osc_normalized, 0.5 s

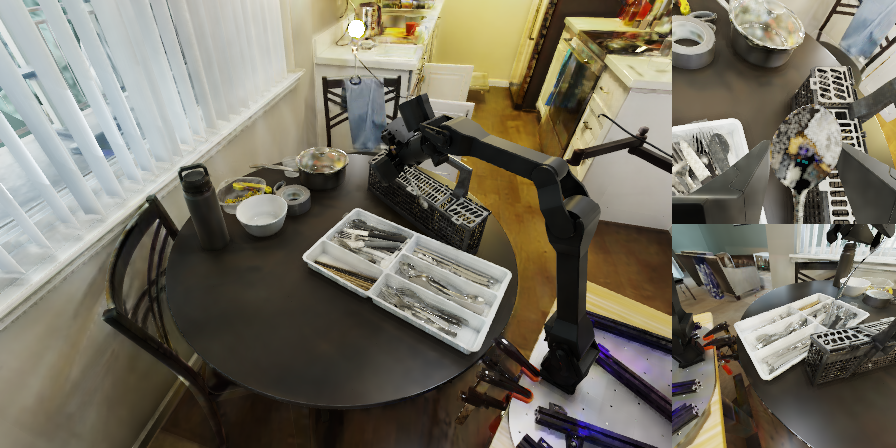R 526 -140 288, 68 -42 -60, -26 -91 34, 35. Camera 124 561 733, 51 -58 -64, -76 -65 -2

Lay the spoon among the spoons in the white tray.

[-0.539, 0.301, -0.381, 0.261, 0.584, 0.110, 1.00]
